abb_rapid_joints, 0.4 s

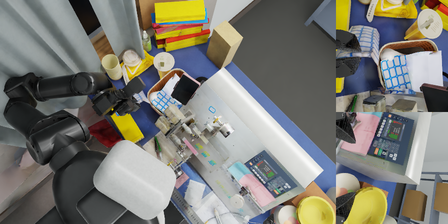R joints 3 -6 -46 -129 33 48 92, 382 -441 201, 75 31 -58, 37 -93 -1, 92. L joints 27 58 19 -147 128 57 82, 273 275 165, 41 2 -91, -12 -99 -7, 8. Camera 151 -57 1193, 18 20 -96, 74 -67 0
T_ROB_R: MoveAbsJ [2.6,-6.3,-45.9,-128.8,32.5,47.5,92.2], vmax, fine, tool0;
T_ROB_R: g_MoveTo 92.4;
T_ROB_L: MoveAbsJ [27.1,58.5,18.8,-147.0,128.4,57.1,81.9], vmax, fine, tool0;
T_ROB_L: g_MoveTo 8.5;

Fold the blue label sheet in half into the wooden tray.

T_ROB_L: MoveAbsJ [37.8,61.1,37.7,-146.3,132.6,59.1,80.5], vmax, fine, tool0;
T_ROB_L: g_MoveTo 0.0;
